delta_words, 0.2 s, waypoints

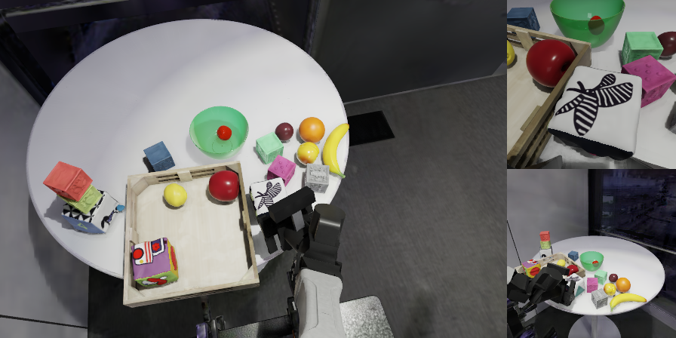R 58 743 263, -43 52 74, 87 0 50, 74. Camera 766, 0 88 48, 100 0 0

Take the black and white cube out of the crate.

R left 2 down 3 near 3 tipnear 1
